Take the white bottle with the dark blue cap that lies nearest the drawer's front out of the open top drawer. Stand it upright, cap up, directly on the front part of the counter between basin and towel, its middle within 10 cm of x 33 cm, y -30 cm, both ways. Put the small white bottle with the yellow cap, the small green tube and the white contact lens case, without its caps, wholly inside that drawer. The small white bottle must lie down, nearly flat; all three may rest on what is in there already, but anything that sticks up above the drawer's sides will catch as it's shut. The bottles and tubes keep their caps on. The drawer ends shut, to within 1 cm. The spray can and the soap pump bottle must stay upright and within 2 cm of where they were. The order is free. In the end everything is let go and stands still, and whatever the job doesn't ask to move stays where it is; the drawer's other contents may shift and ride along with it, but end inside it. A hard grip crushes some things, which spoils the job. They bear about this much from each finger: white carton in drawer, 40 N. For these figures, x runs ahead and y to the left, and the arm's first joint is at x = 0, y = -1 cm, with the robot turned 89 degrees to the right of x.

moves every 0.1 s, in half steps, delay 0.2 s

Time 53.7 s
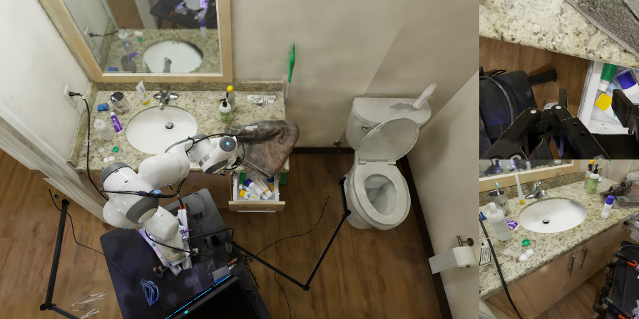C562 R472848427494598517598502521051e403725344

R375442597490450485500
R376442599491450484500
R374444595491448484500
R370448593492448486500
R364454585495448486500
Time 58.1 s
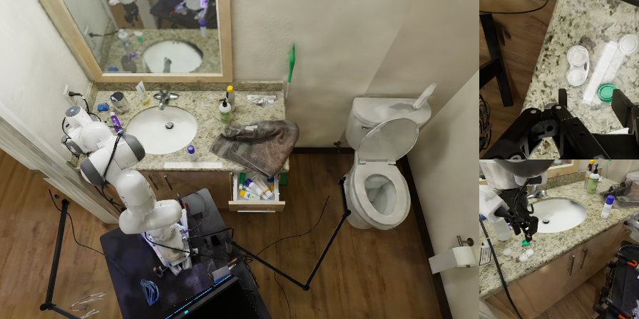C562 R312854454500600500468500595051e383731377

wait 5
R498520497
R495544496
R491568494500502500500
R487588492
R487588492498504501500
R488578494
R492562496
R493552497
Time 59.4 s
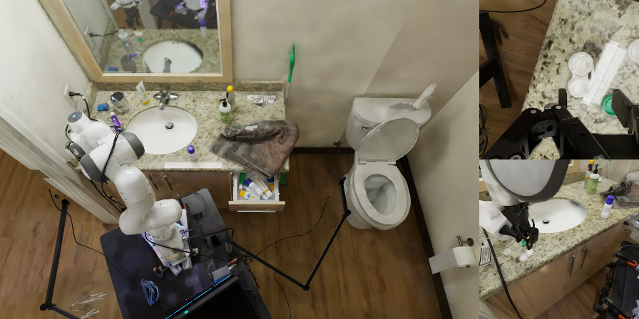C562 R311865454501600500469500595051e381734382

R496546498
R496544498
R498542497
R498542497
R497532495
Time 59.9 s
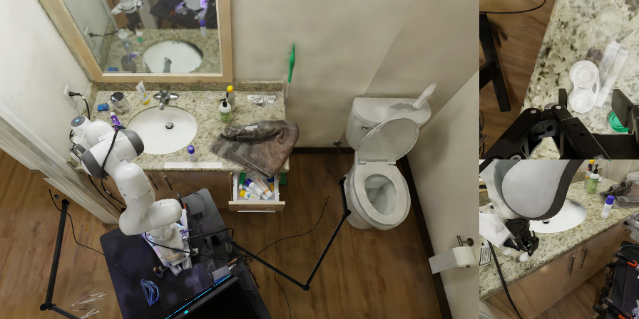C562 R311871454501600500469500595051e379736387

R497524495
R497516495
R498512497
R498510497
R499510498
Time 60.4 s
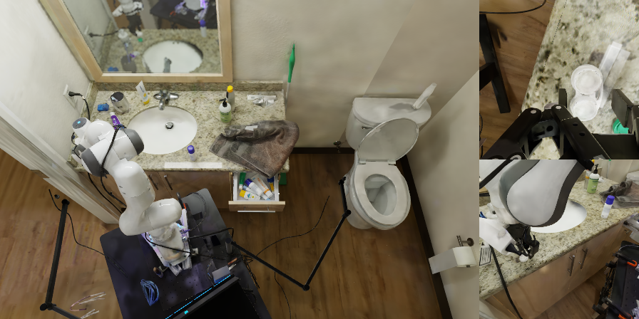C562 R310875454501600500469500595051e378738389

R500508497
R500506497
R500502500500502500460
R500500500500502500460
R500498500500502500460
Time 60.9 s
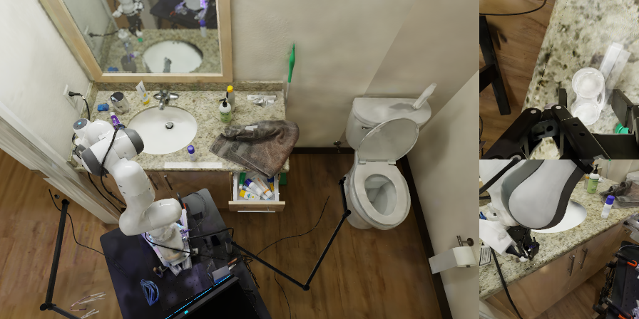C562 R310876453500600500470500595049e378738389

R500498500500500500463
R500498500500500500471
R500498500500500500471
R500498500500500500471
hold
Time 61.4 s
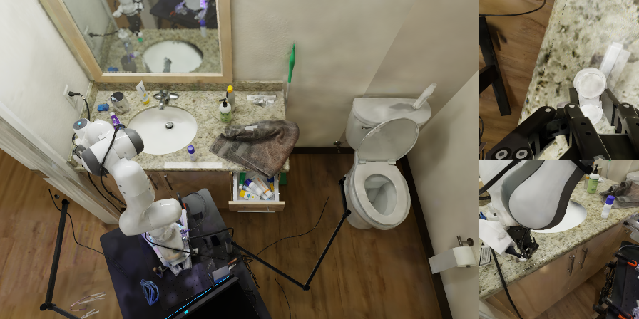C562 R310876453500600500470500595030e379737387

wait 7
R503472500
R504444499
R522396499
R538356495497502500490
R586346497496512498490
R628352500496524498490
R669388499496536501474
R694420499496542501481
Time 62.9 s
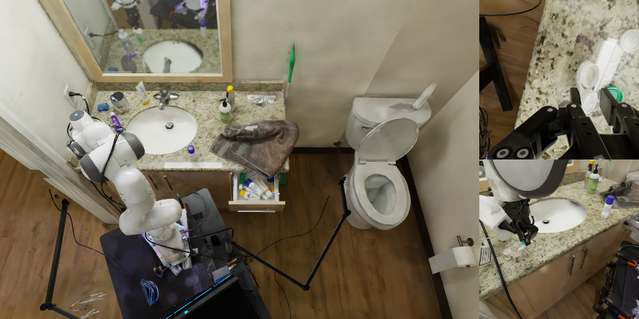C562 R317855457500600502477498597020e383731377

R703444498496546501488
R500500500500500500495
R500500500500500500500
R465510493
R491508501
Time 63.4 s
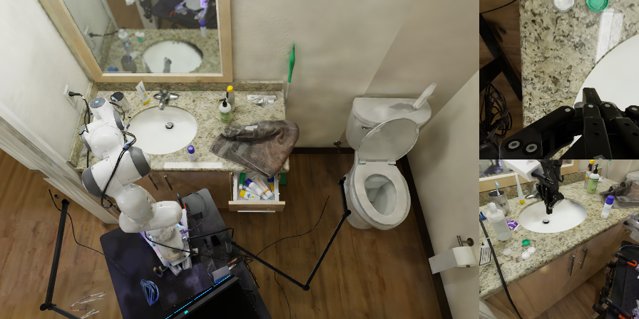C562 R339844460501600504495496600000e390726363

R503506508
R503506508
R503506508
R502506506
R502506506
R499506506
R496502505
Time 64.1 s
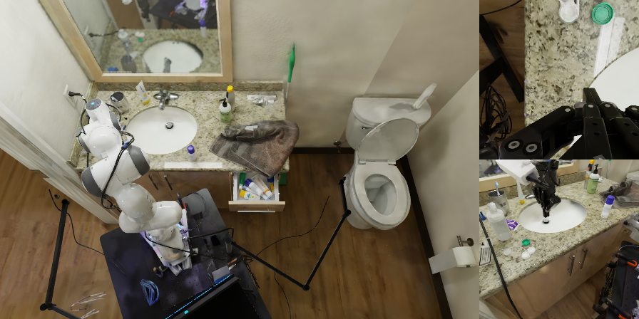C562 R338845460501600503495497600000e389726364

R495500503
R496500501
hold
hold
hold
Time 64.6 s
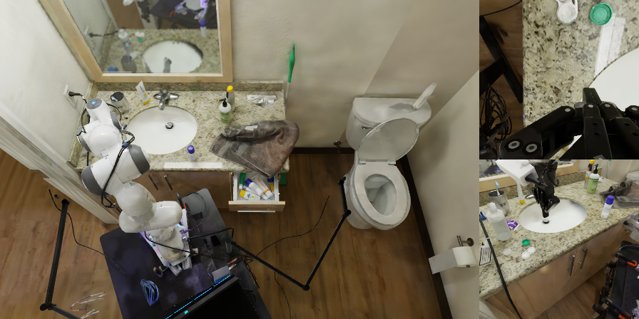C562 R338846460500600503495497600000e389727365

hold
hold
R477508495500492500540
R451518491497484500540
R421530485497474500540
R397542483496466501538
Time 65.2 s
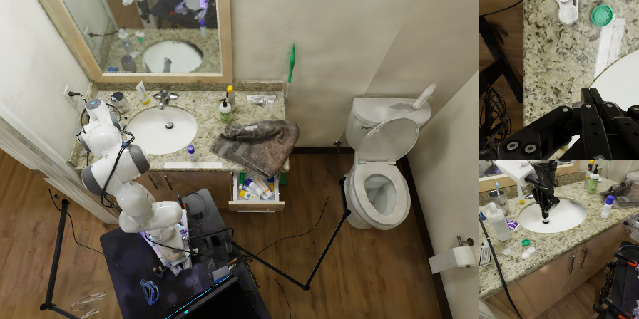C562 R337846460501600502494498600008e389727366

R396544486496466501529
R403542488496470501519
R428532495496476501510
R446524500497482502500
R468514503498488501500
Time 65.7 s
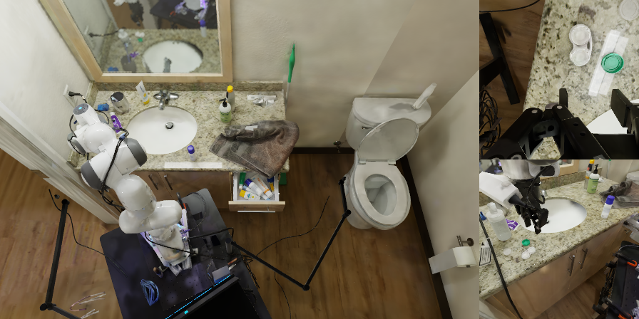C562 R320852456501600500475500597051e385729373

R481508504500492500500
R490504503
R492502499
R493502497
R493502497
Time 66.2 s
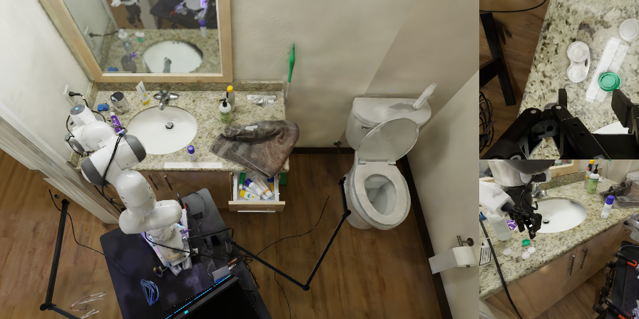C562 R317854456500600499471501596051e384731377

R494502499
hold
hold
R502502503
hold
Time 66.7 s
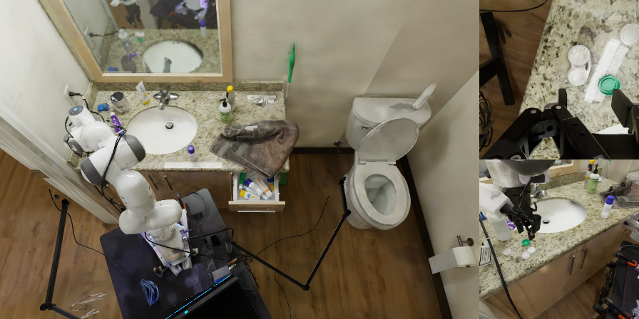C562 R315854456500600499470501595051e383731377

hold
hold
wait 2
R496522498500502500500
R493546497
R492568496500506500500
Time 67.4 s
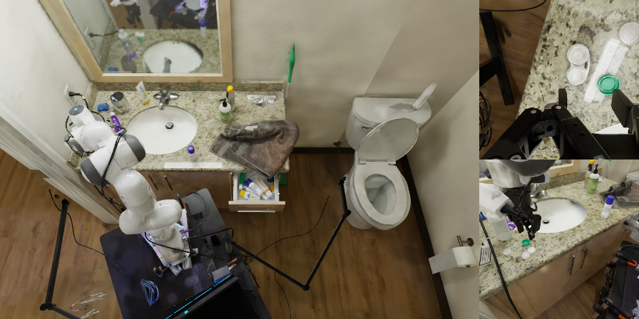C562 R316855456500600499469501595051e383731378

R491584494498508501500
R493578493498508501500
R495566493500508500500
R498550494500508500500
R501538494502506499500
